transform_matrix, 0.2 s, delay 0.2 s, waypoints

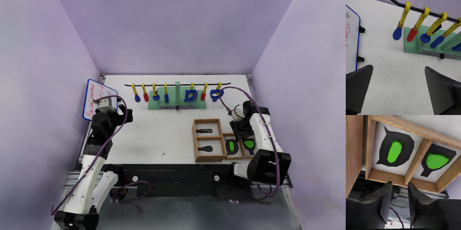R 186 -350 114, 8 2 -100, 33 -95 1, 26. L 279 267 254, 96 -8 -26, 0 -96 28, 88. Camera -165 7 950, 52 1 -86, 0 -100 -1
right matrix: 0.942 0.327 0.082 0.186 0.326 -0.945 0.020 -0.350 0.084 0.008 -0.996 0.114; gripper: 0.026
left matrix: 0.274 0.000 0.962 0.279 0.271 -0.959 -0.077 0.267 0.923 0.282 -0.263 0.254; gripper: 0.088

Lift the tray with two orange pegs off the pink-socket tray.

right matrix: 0.745 0.665 0.051 0.186 0.663 -0.747 0.054 -0.299 0.074 -0.007 -0.997 0.145
left matrix: 0.273 0.000 0.962 0.279 0.271 -0.959 -0.077 0.267 0.923 0.282 -0.262 0.254
